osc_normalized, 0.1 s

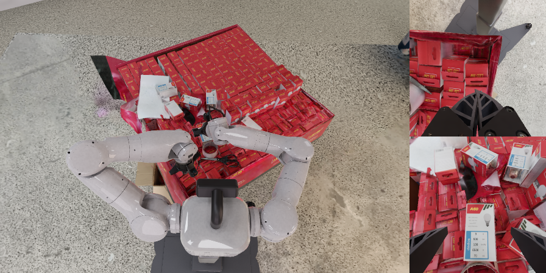R 477 40 120, 54 24 -80, 37 -93 -2, 89. L 242 122 132, 0 -1 -100, -63 78 0, 0. Camera -170 42 1169, 50 0 -87, 3 -100 2

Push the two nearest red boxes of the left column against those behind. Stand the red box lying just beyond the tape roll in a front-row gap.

[0.019, -0.001, -0.045, 0.000, 0.001, -0.014, -0.86, -0.043, -0.030, -0.071, 0.016, -0.012, -0.015, 1.00]
